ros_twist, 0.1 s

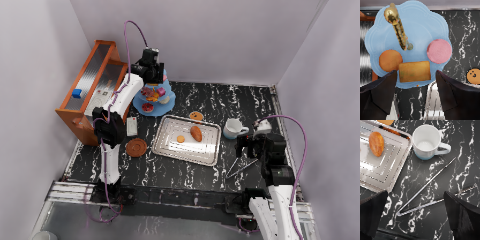R 215 -271 207, 83 18 -53, 22 -98 0, 91. L 533 183 240, 76 2 -65, 3 -100 -1, 66. Camera -198 8 973, 56 2 -83, 7 -100 2

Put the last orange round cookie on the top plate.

right_twist: {linear: {x: 0.000, y: 0.000, z: 0.000}, angular: {x: 0.00, y: 0.00, z: 0.00}}
right_gripper: {position: 0.091}
left_twist: {linear: {x: 0.000, y: -0.001, z: -0.005}, angular: {x: 0.00, y: 0.00, z: 0.00}}
left_gripper: {position: 0.066}
